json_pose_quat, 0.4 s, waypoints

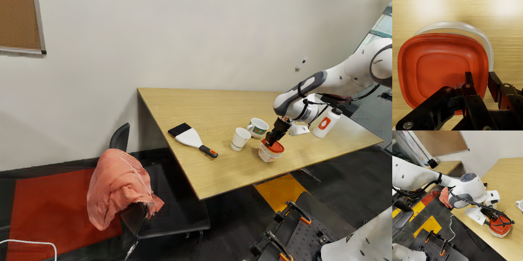R 444 -371 103, 0 0 -100, 29 96 0, 25. Camera 287 632 671, 43 -70 -57, -69 -66 28
{"arm": {"position": [0.444, -0.371, 0.103], "rotation": [0.001, -0.146, -0.989, -0.002], "gripper": 0.025}}

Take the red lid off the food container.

{"arm": {"position": [0.446, -0.456, 0.187], "rotation": [0.004, -0.285, -0.958, -0.002], "gripper": 0.015}}
